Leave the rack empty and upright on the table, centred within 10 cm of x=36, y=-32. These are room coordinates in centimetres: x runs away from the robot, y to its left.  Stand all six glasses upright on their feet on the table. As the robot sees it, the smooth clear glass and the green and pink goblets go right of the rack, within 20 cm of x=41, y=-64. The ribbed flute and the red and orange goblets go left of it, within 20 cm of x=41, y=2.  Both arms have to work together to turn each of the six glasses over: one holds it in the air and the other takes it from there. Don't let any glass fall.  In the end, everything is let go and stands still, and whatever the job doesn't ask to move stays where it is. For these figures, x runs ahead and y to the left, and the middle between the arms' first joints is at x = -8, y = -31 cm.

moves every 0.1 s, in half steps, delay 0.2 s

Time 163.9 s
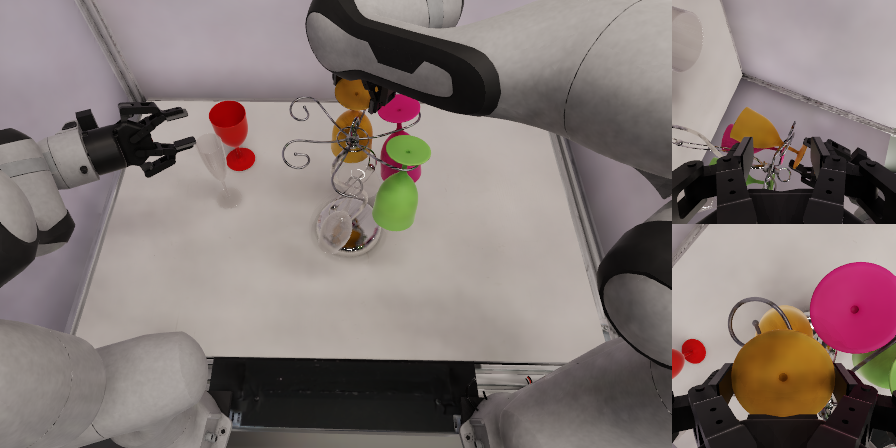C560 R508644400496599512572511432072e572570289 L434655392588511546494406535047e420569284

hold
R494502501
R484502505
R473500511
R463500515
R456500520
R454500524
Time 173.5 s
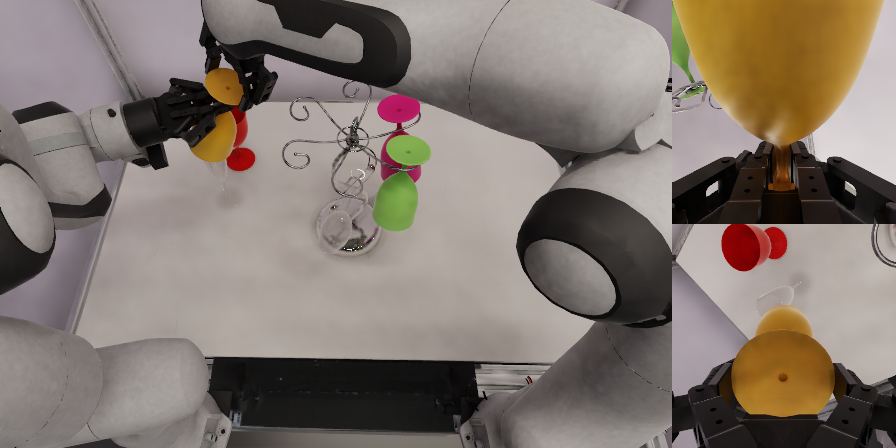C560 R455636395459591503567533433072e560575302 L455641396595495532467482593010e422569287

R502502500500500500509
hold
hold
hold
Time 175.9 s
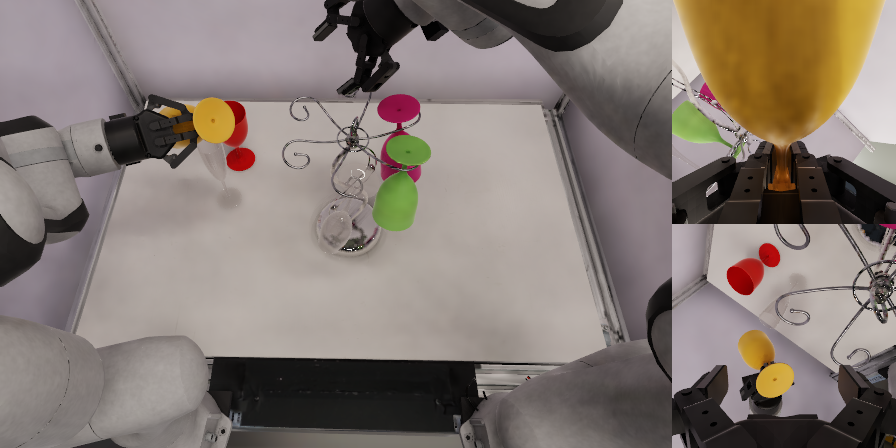C560 R499624395433574506538542417085e579568278 L445651391594506535482424562010e421569286

R637508485487526551500 L498530474581506549490
R635512488485526554500 L498534474579508551490
R632516492485528556500 L497538472579510551490
R632518496485530558500 L497540472577512551490
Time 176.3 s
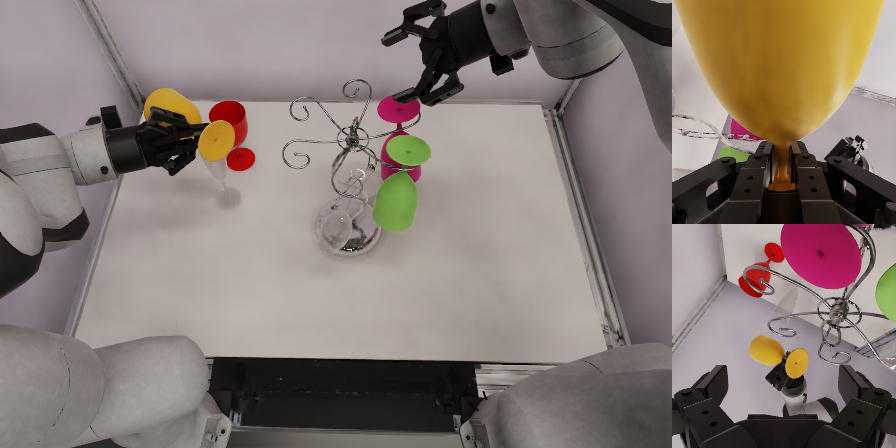C560 R522626394419557512515541410085e585568269 L444657389592514537504403525010e421568283

R631520500487530557500 L497544472577514553490
R631518502487532557500 L495546472577516553490
R629526500487532559500 L495550472575518553490
R627534500487534559500 L495552472575518553490
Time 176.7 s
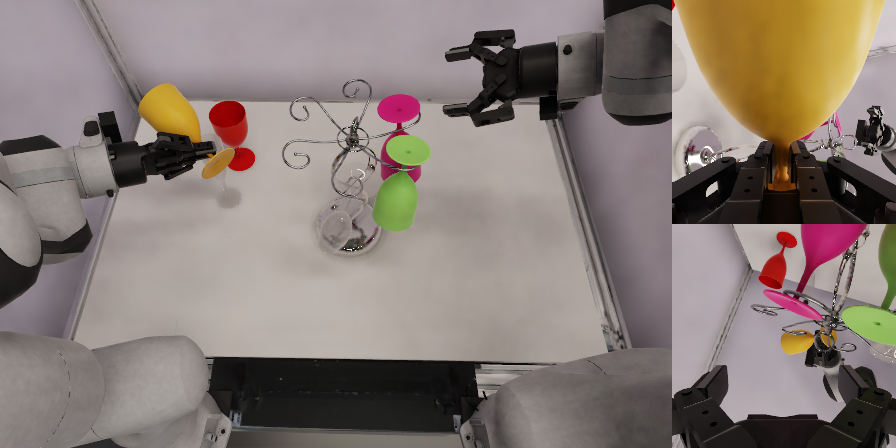C560 R545631393409534523488532406085e589569267 L442664386589522540530406484010e422568281

R606548498489530553500 L496566474575520553490
R588560498490528547500 L498578476573522554490
R558552503493520535500 L500600482571522552490
R539538506496514524500 L501622490567522550490
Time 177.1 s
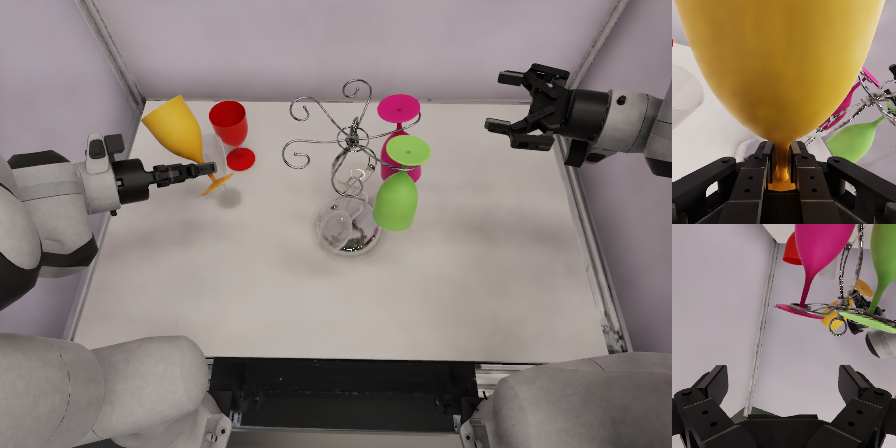C560 R563637390408509538464516408085e592569267 L441674382586530542550431447010e422568281

R523518514501508514500 L504644500558522545490
R514502521503504508500 L505660508552524543490
R512494523504502504500 L505664512546522538490
R512492523506502503500 L504664518541522534490
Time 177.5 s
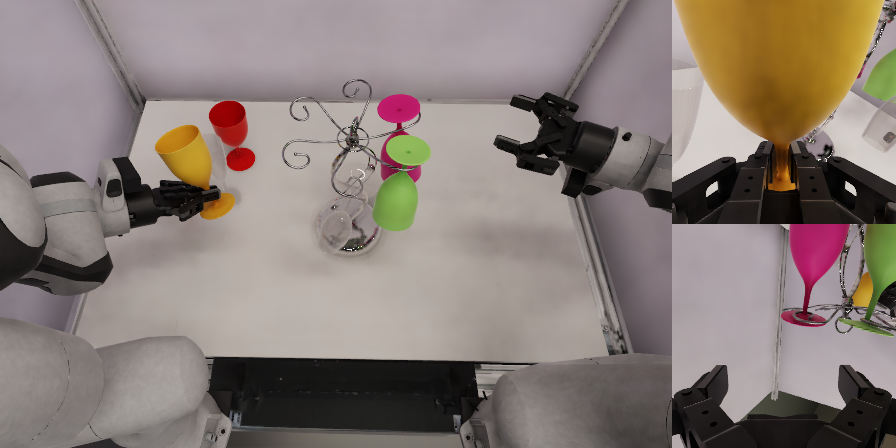C560 R568644387410500544456507410085e593569271 L440689378582536545556470423010e420569288

R512492521506500501500 L502648522528516526490
R512494521 L500636526518512516490
R512498521 L503608528509506509490
R508502519 L503584528504504504490
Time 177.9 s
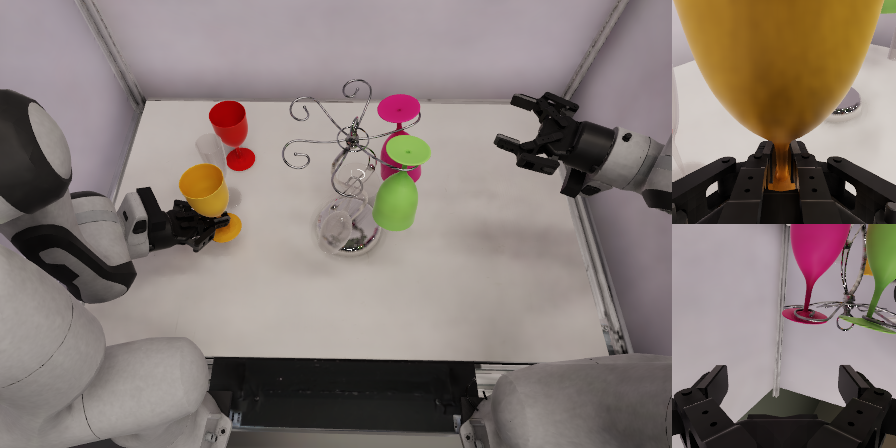C560 R569643388410498544456507411085e593569272 L440710377579541545551496414010e417574308

R503504514 L504552526
R499504508 L506528526
L506514524
R496498498 L506506522
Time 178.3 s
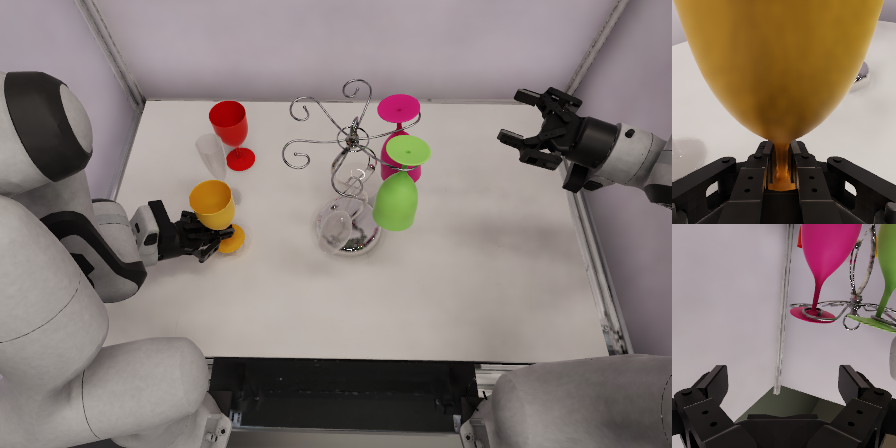C560 R570643390410498544456509411085e592569276 L440721377579543543549499413010e414581320

R498494496 L508506519
R500494496 L508506519
R500494496 L507508515
R500494496 L505510510
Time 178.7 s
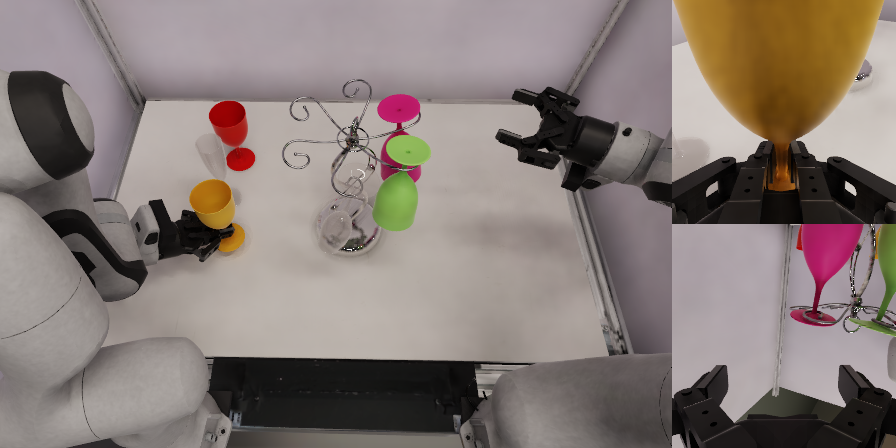C560 R570644391410498544456509411085e592569277 L440721378579543544549499413010e414581322

R500494496 L503510506
R497494494 L500506502
R497494494
R497494494
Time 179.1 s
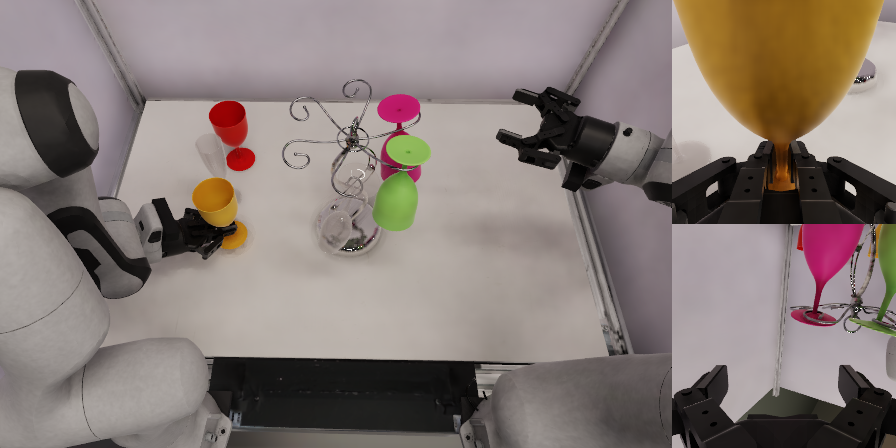C560 R570644391410498544456509411085e592569277 L441723380579542544549499413010e414583323

R498494496 L498494500
R500496496 L498494500
R500498496 L500494500
R500500496 L500494498
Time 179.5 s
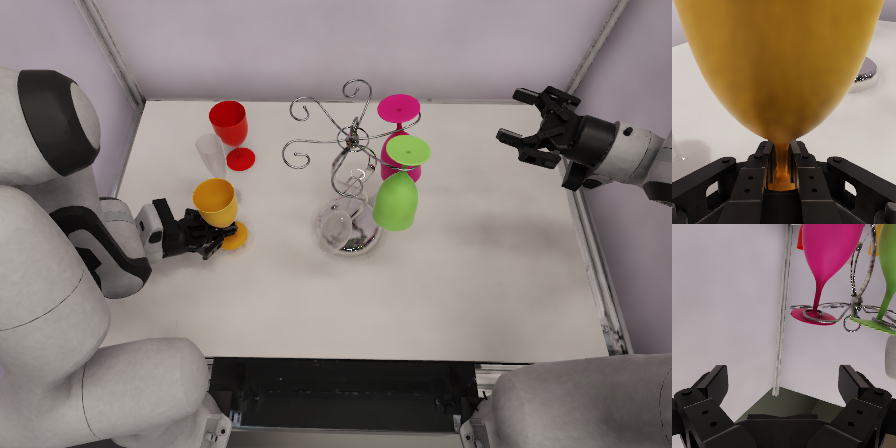C560 R570643391410498544456509411085e592569277 L441723380580542544549499413010e414583324

R500502496 L500494498
R500502496 L500494498
L500494498
L500494498
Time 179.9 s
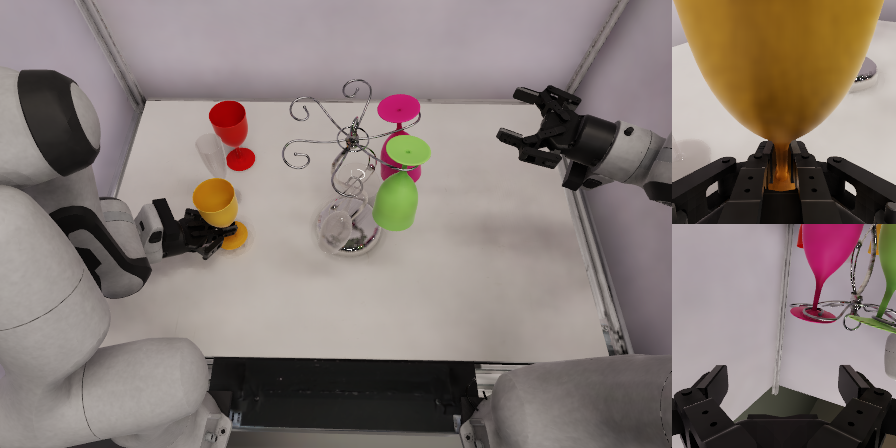C560 R570643390410498544456509411085e592569276 L441723380580542544549499413010e414583324

L500494498
L500494498
L500494498
L500496498
L500496498
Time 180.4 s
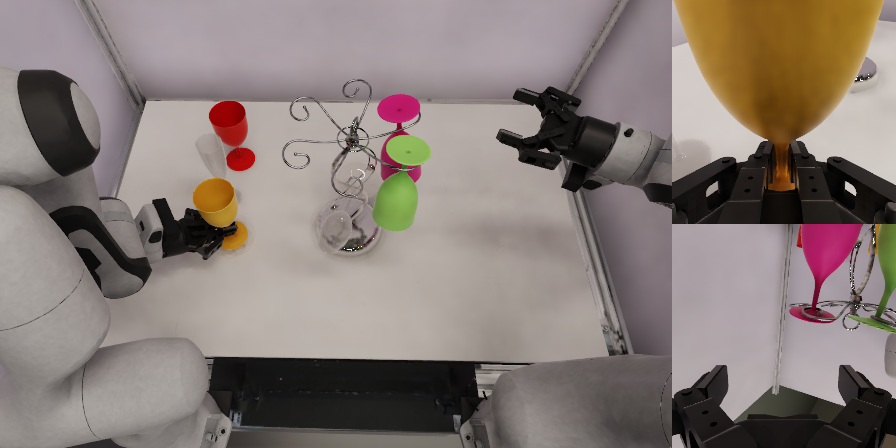C560 R570643390410498544456509411085e592569276 L441723380579542544549499413010e414583324

L500498496
L500498496
L500500496
hold
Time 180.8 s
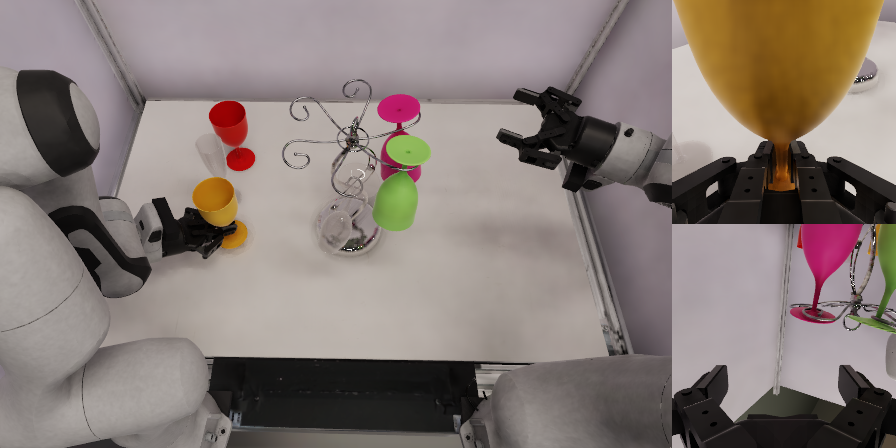C560 R570643390410498544456509411085e592569275 L441723380579542544549500413010e414583324

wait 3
L498504500
L498508500
L498516500
L498524500
L498526500
L498532500
L498538500
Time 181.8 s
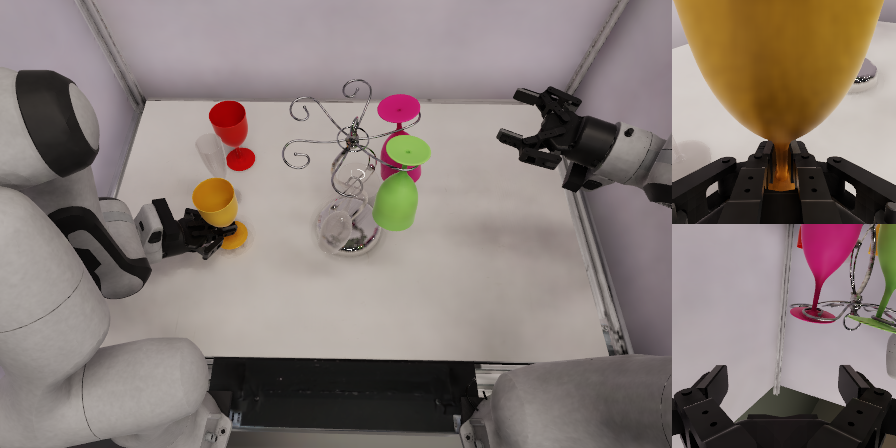C560 R570643390410498544456509411085e592569275 L441723380579542544549500413010e414583323

L500542500
L500544500
L498542502
L498538504
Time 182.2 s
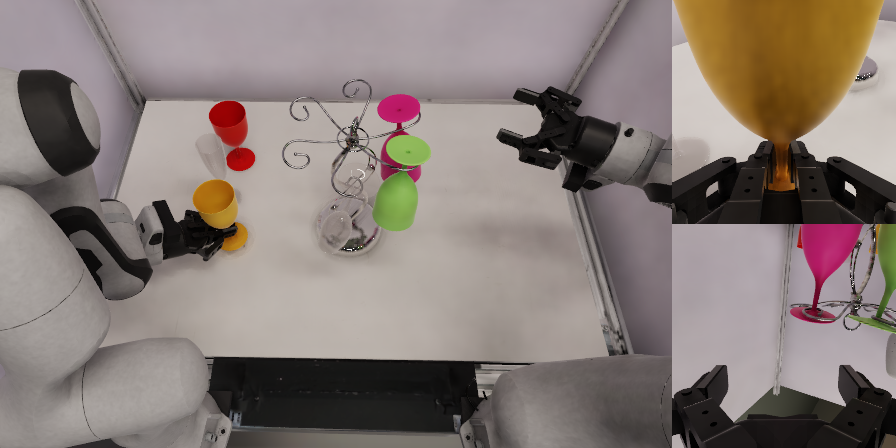C560 R570643390410498544456509411085e592569275 L441724379579542545550499413010e414583324

L499532508
L499528510
L499526510
L499524510
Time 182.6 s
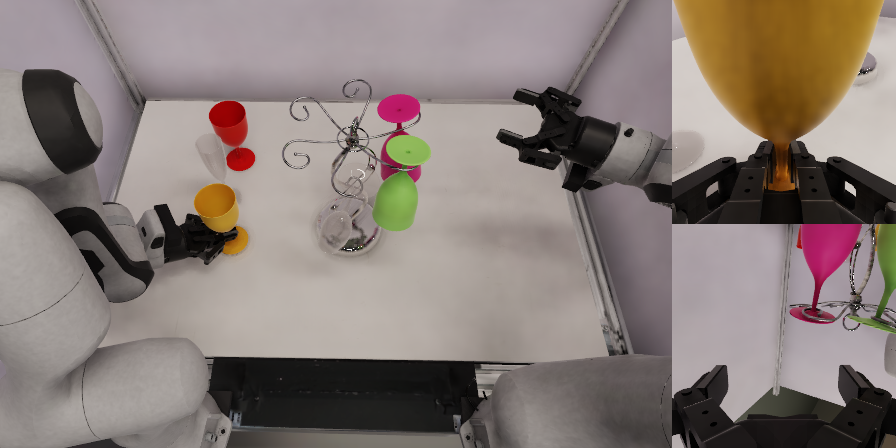C560 R570643390410498544456509411085e592569275 L441726378579542545550499413010e414585326

L499524508
L501520506
L502514502
L500514498
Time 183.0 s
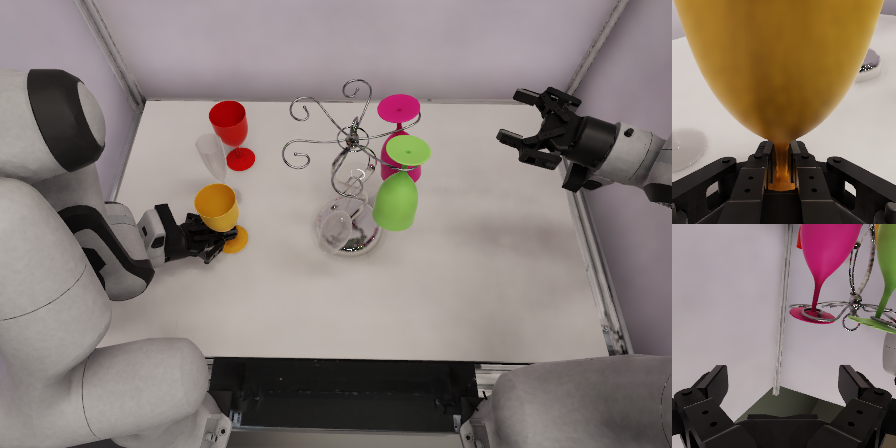C560 R570643390410498544456509411085e592569275 L440727380579542545549500413010e413586328

L500514496
L500514496
L500514496
L500514496498500504540
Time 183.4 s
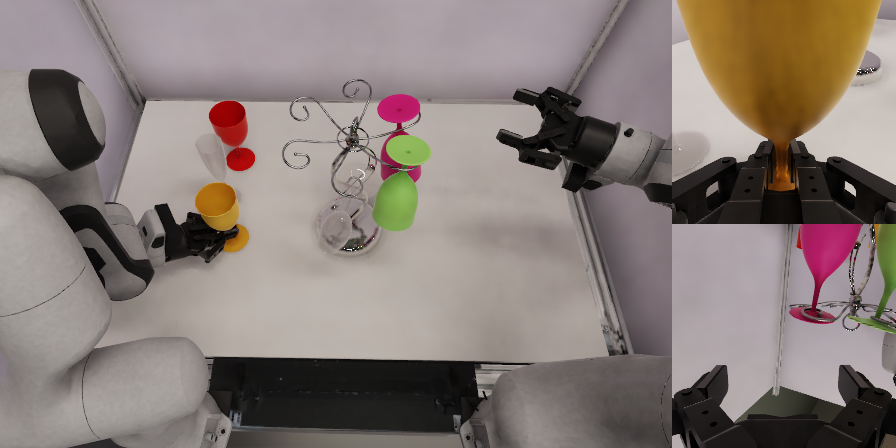C560 R570643390410498544456509411085e592569275 L441727380580540545549500413010e413587329

L500514496498500504540
L500514496496500504540
L499510494496500502540
L500502498498500502540
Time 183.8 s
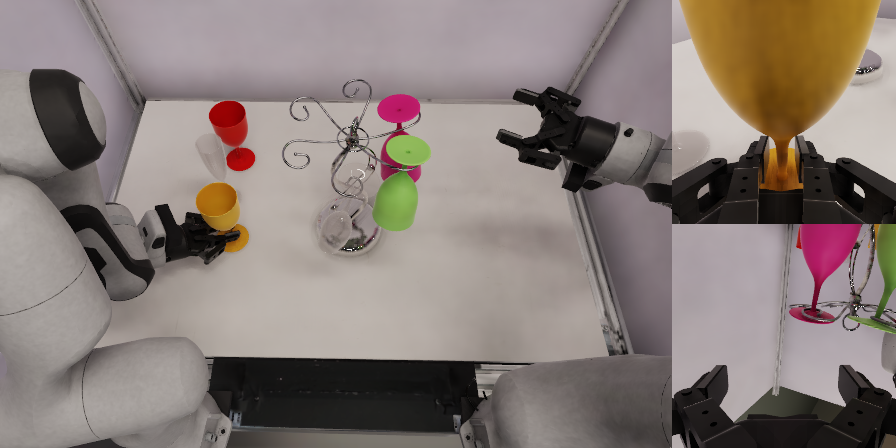C560 R570643390410498544456509411085e592569275 L441728380580540545549500413028e413587329

L500496500500500502538
L498492500500500502526
L500492500500500502513
L500490500
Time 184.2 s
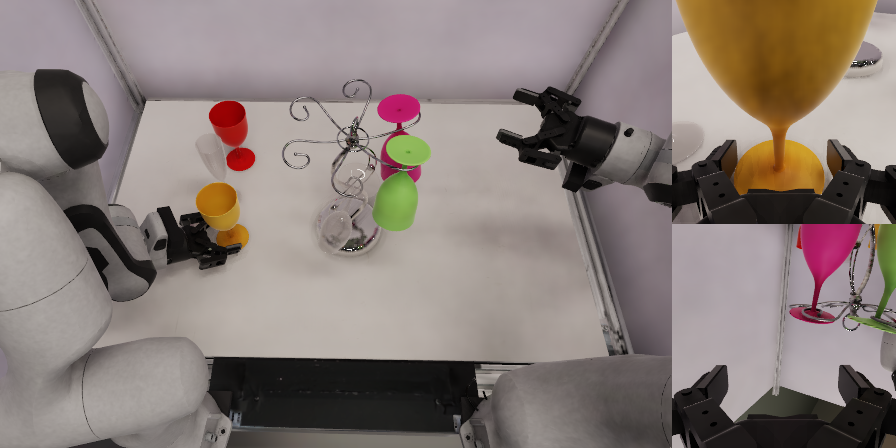C560 R570643390410498544456509411085e592569275 L441730380579542544549499413078e412588330

L500490500
L500490500
L502490500
L502490498
L502492496
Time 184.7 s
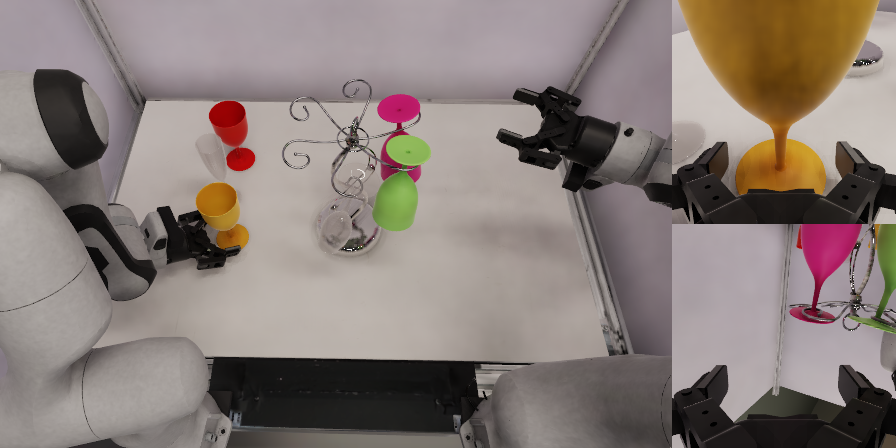C560 R570643390410498544456509411085e592569275 L440730380579542544549500413085e412588330

L501496494
L503498492
L503500494
L502500496
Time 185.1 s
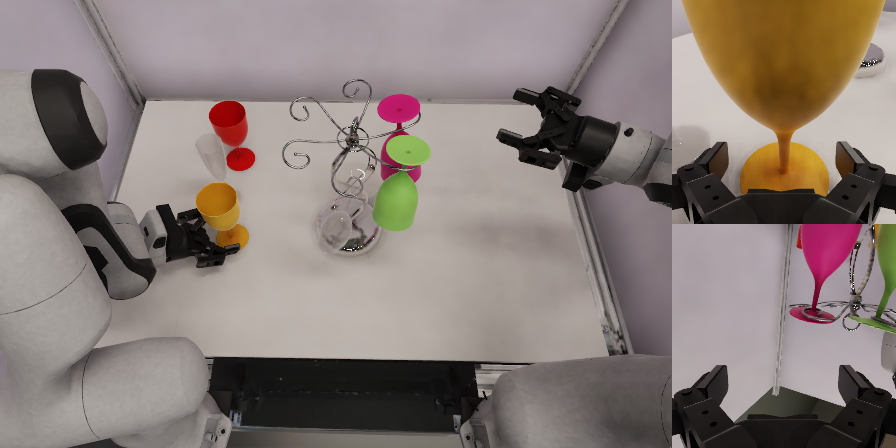C560 R570643390410498544456509411085e592569275 L440729381579542545549501413085e413587329

L491494493
L479488488
L456472476
L436458464500504498500
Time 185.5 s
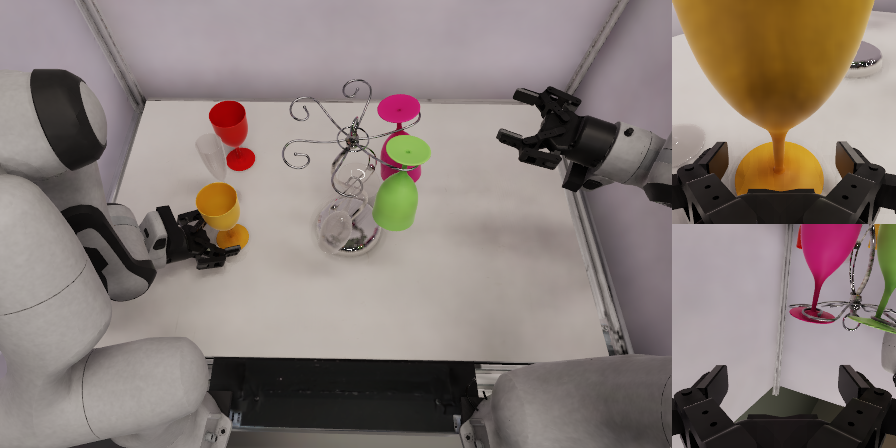C560 R570643390410498544456509411085e592569275 L440729380579542545549500413085e413587328

L430420460500514498500
L436388464500524496500
L454356478499534494500
L469338491500538496500
